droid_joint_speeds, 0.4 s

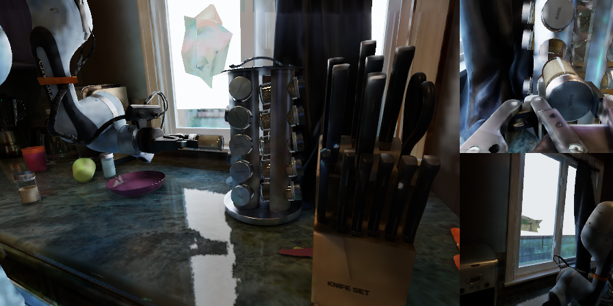R joints 31 25 -5 -134 -75 89 -21, 459 -65 164, 20 -98 -4, -98 -20 3, 46. Camera -47 -405 278, 88 42 -24, 42 -91 -4

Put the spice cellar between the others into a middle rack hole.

[-0.01, 0.00, 0.02, 0.00, -0.01, -0.01, 0.02, 0.94]
